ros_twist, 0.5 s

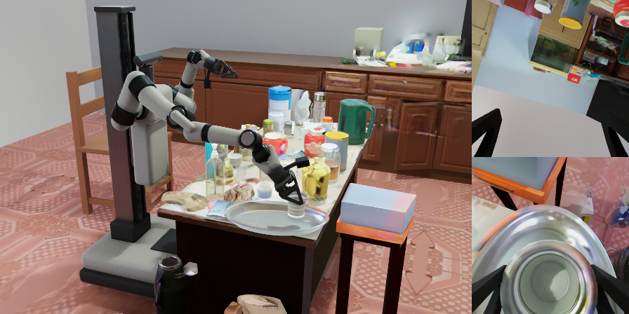R 702 -274 111, 62 21 -76, 33 -94 0, 73. L 274 255 404, 93 1 -36, -13 94 -31, 89. Camera 1005 -1714 786, -32 88 -34, 94 34 0

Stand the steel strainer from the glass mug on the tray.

right_twist: {linear: {x: 0.000, y: 0.003, z: 0.001}, angular: {x: 0.00, y: 0.00, z: 0.00}}
right_gripper: {position: 0.066}
left_twist: {linear: {x: 0.000, y: 0.000, z: 0.000}, angular: {x: 0.00, y: 0.00, z: 0.00}}
left_gripper: {position: 0.089}
